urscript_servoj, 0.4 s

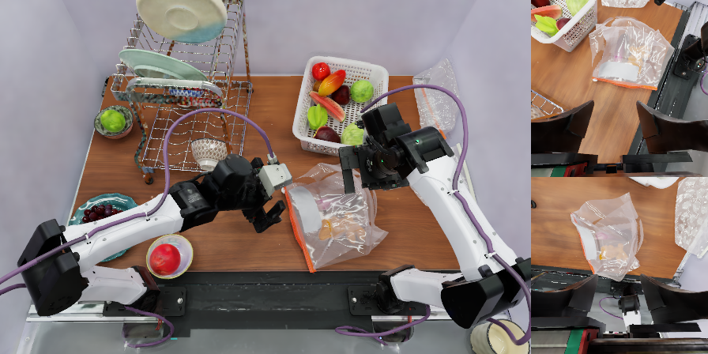R joints 21 71 78 -75 5 13, 216 -227 221, 37 5 -93, 14 -99 0, 86. L joints -53 73 51 -13 10 8, 201 -8 167, 34 -74 -58, -91 -41 0, 84. Camera -171 13 954, 49 -1 -87, 0 -100 1
servoj([0.3680, 1.2414, 1.3546, -1.3095, 0.0791, 0.2193]) # right
rq_move(0) # right
servoj([-0.9287, 1.2783, 0.8838, -0.2337, 0.1758, 0.1343]) # left
rq_move(3) # left

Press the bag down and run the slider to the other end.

halt
